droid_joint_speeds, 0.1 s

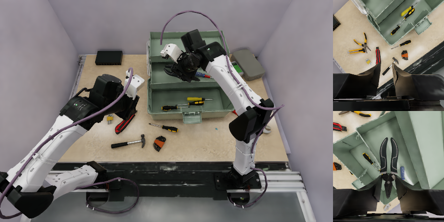R joints 31 115 123 -63 -4 -36, 422 -72 234, 44 36 -82, 86 -44 26, 38. L joints -33 63 70 -51 1 5, 240 153 245, 57 -38 -72, -60 -80 -5, 37. Camera -109 12 864, 48 0 -88, 0 -100 0

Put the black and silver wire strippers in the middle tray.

[-0.05, 0.13, -0.01, 0.12, -0.03, -0.04, 1.00, 0.00, 0.00, 0.00, 0.00, 0.00, 0.00, 0.59]
